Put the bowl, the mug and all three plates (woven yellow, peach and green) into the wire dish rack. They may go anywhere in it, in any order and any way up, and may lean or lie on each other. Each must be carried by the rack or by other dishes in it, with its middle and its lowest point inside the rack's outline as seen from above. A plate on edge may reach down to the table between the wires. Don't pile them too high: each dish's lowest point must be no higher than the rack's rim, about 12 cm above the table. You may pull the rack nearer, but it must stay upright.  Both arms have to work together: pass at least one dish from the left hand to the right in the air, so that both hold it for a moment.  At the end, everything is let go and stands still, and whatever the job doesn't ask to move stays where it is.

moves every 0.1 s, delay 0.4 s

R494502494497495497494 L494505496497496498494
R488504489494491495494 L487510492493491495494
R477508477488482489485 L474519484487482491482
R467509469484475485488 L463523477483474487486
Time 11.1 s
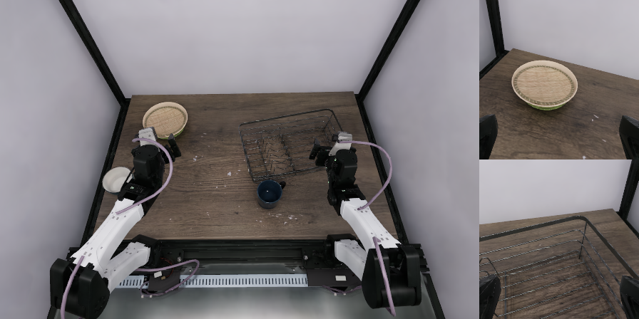C559 R579692384507525597599507491089 L431680380488530595597484517088

R458512461481467482480 L453524471481465485476
R453513458479462481487 L446527467480459485484
R451514456479458482479 L443533464479455487475
R450517453479456482487 L442538460478452489484
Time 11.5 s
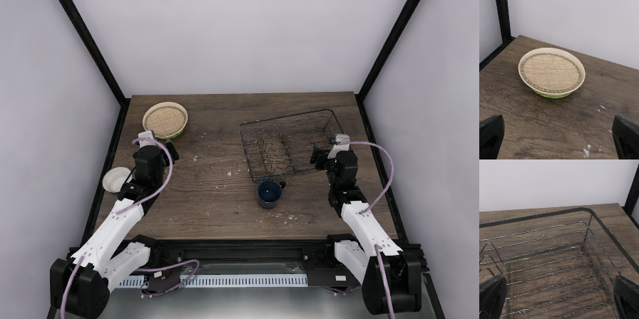C559 R575694379499533594600499501072 L427687376481542589594482528070

R450518450479454484482 L443536459481451492488
R450516448481453485490 L445531459483451495500
R451513449483452489494 L450525461487454499500
R452513449484452491500 L454520464489457502500
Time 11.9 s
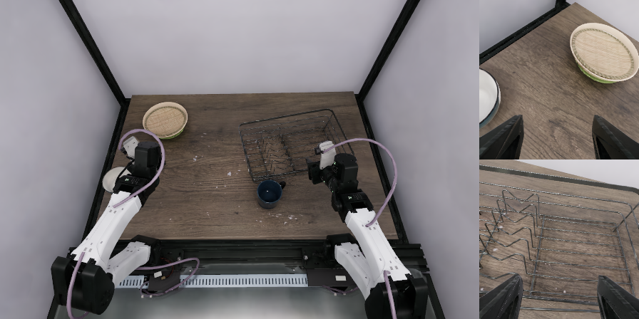C559 R562698368475553581592486537047 L413696368459563566574480565040

R457512452485455495500 L461514469492464504500
R460508455487458498500 L465509473493468506500
R466502461490464501500 L471503479496475507500
R469499466492468502500 L476500483497479507500
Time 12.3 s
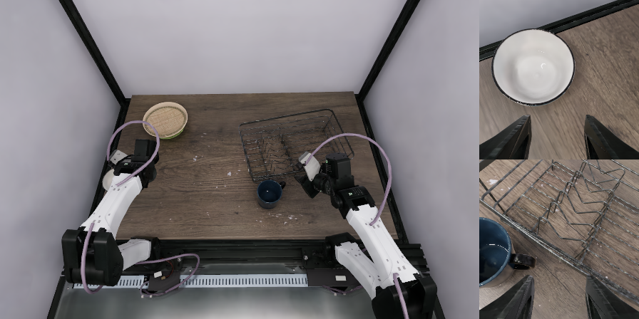C559 R548704355453570554564485575037 L399709358441575531538492592037

R475495473494474503500 L483495488498486506500
R479493479496479504500 L487492492499491506500
R486492486497486504500 L491490495499494505500
R490490491499491504500 L492490496499496505500
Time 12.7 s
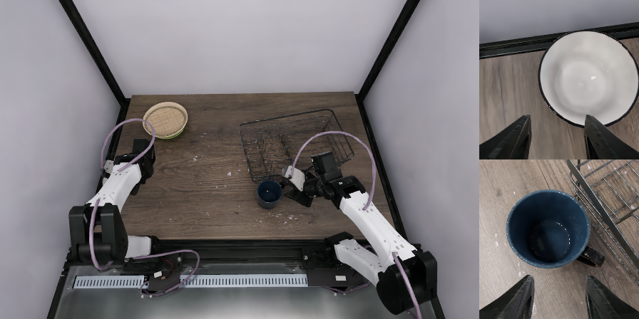C559 R538710343442578523532496595037 L392714352435575509514499599037

R493489495499495504500 L492490496499497505500
R494489497500496504500 L492490497499497505500
R494489497499497504500 L493492497499497504500
R494489497499497503500 L495494498499498503500
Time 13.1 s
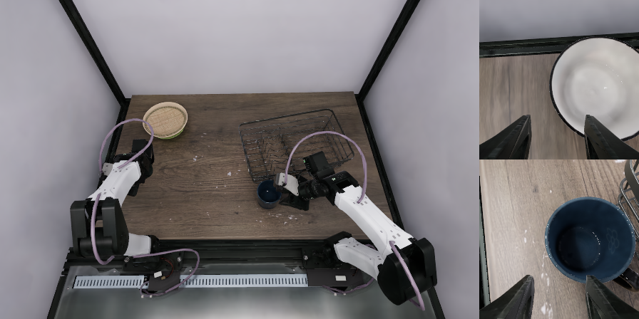C559 R534711339439579511518499598037 L391714351434575506508499600037

R495490498499498503500 L497498498
R497495498
R499499498
hold
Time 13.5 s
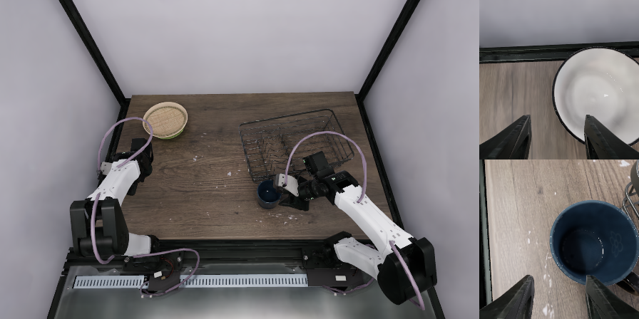C559 R533710338438577510516499599037 L389712351431572504506499600037

hold
hold
hold
hold
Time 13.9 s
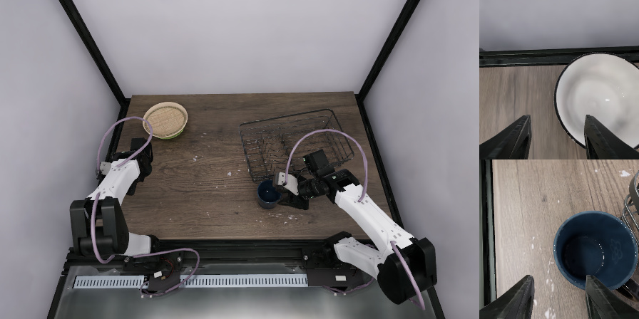C559 R532708338436576509514501599037 L389712350430572503505500600037

R496505501 L496508500
R491509502 L490515501
R484518503 L483526501
R480527505 L479536502
R481535506500504498500 L480538503499503499500
R483536509501505498500 L482535508501504499500
R485531512503506499500 L487527510503505499500
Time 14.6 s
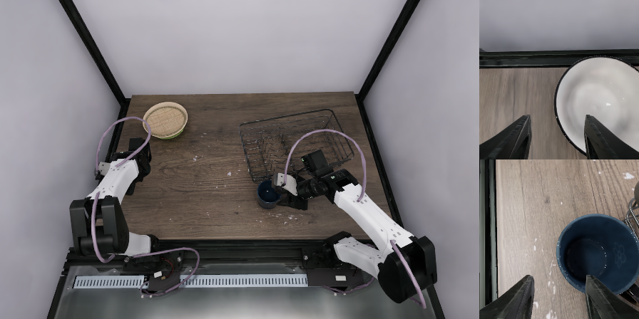C559 R529709337435576507511500599037 L386714350430572502503500600037

R487527513503507500500 L491523511503505498500
R490522512503506500500 L496516509503505498500
R493518511503506500500 L500511508502505498500
R497513509503505499500 L503508505502504498500
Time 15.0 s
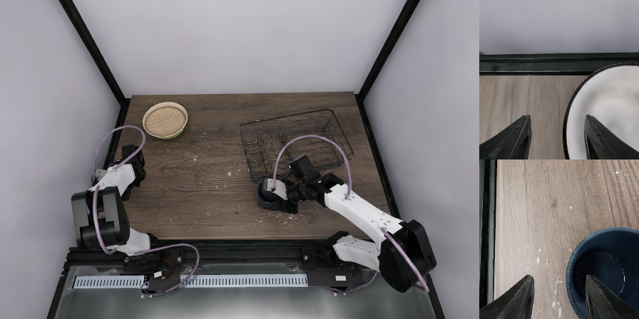C559 R523718336436577504509503600037 L379724348429571498501503600037

R500510506502505499500 L504507503501504497500
R502508505502505499500 L505508502501503497500
R503508503501504498500 L505508501500503497500
R504509502501504498462 L504507500500502497463
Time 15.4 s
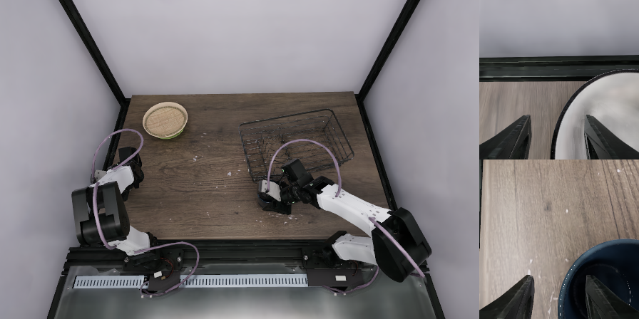C559 R520722338435576506511502599037 L377726350429570501503501600037

R504509501500504498462 L503504501500502498463
R503508501500503498480 L502502502501501499480
R505509497498502497488 L502502500500501499491
R505509497498502497488 L502502500500501499491
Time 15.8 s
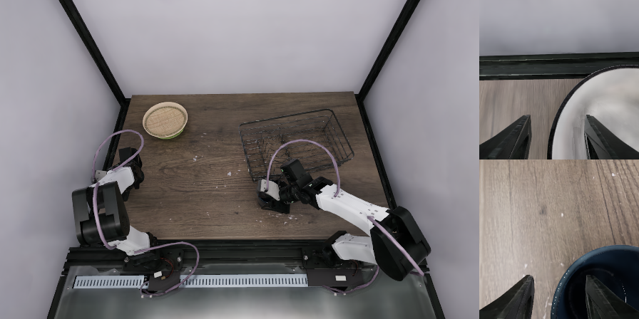C559 R519722340435575508512499599016 L377727350430571502504501600015

R505509497498502497488 L502502500500501499491
R505509497498502497490 L502502500
R505509497498502497490 L502503500
R506503496498501497490 L502495500
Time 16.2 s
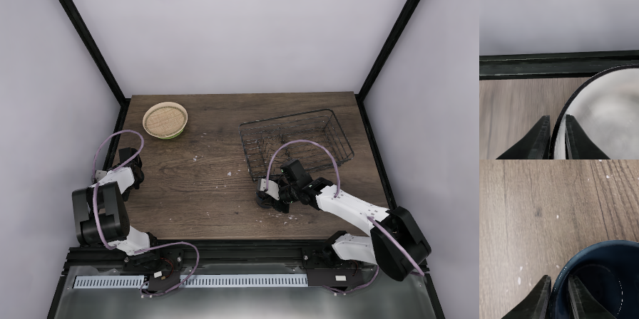C559 R519722340434575510513499599012 L377727351430571503505501600009

R506496494498501497490 L502488499
R507485491498501497490 L502478499
R507474488498501498490 L502468500
R506466487 L500463502
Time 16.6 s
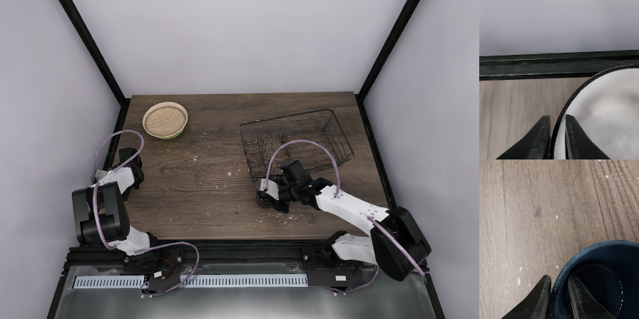C559 R519722340435575510513499599012 L377727351430571503505501600009

R502459490 L498460506504499502491
R497457496504500503490 L496466507506498503491
R494458501506500504490 L496473506505498503491
R493465504506500505490 L496478507505498504491
R493472507506500505490 L495479508506498504491
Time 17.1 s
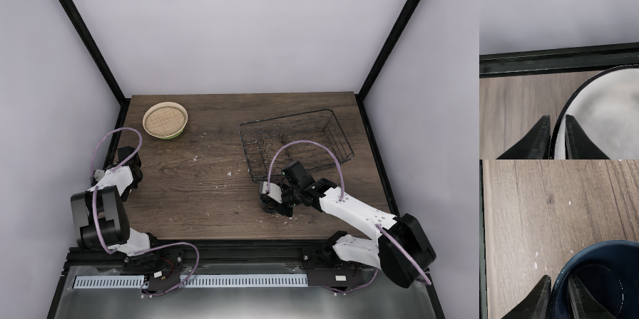C559 R523720334440580505515505599012 L379723349433574501507505600009

R493475509507500505490 L494478510507498504492
R492475510507499506490 L494478511507498504492
R491474511508499506490 L495479510507498504492
R490474511508499507490 L496485506506498504492
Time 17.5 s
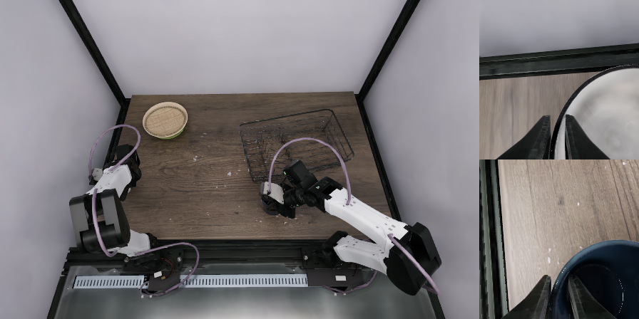C559 R523716332441580504515506599012 L379722348434575499507507599009

R490476511508499506490 L497492500503498503492
R493482508506499505490 L498498498501498503492
R496491504504499503490 L498500498
R497498502 L498501498
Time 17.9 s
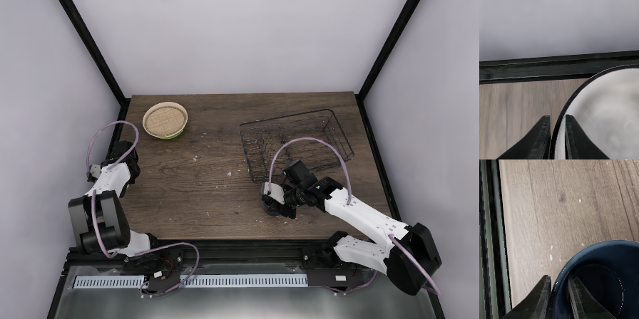C559 R523714333440580505515505599012 L378717351433574504507501600009

R498500501 L499501499
L500502499
L500502499
L501503499
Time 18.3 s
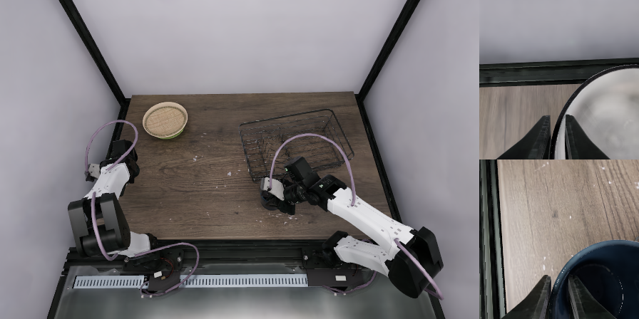C559 R522710334437577509515501599012 L378716351431572504505500600009

L501503499
R500502499 L501503500
R501502498 L500503499
R501502498 L500503499
